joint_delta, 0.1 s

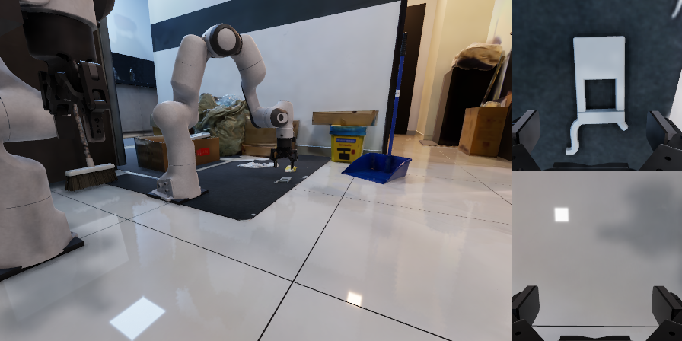R joints 1 -41 1 -153 0 112 46, 330 -242 315, 0 0 -100, -100 0 0, 85. L joints 23 19 33 -134 -21 148 -70, 285 679 80, 2 -2 -100, 99 12 1, 78. Camera 740 -413 347, -48 84 -24, 87 50 0

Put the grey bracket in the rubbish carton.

L511546488533477508493500
